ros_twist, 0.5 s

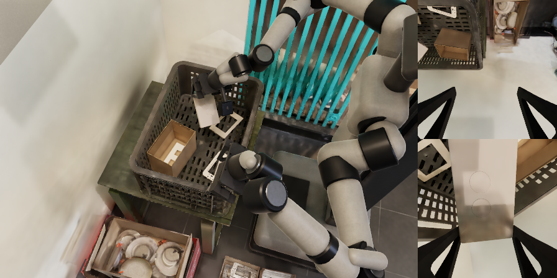R 485 -18 787, 49 -8 -87, 66 68 31, 72. L 347 316 925, 55 -2 -84, 2 100 -1, 89. Camera 265 661 1702, 14 -49 -86, -96 -29 0

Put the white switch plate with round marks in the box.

right_twist: {linear: {x: 0.091, y: 0.153, z: 0.039}, angular: {x: -0.58, y: -0.31, z: 0.82}}
right_gripper: {position: 0.030}
left_twist: {linear: {x: 0.000, y: 0.000, z: 0.000}, angular: {x: 0.00, y: 0.00, z: 0.00}}
left_gripper: {position: 0.089}
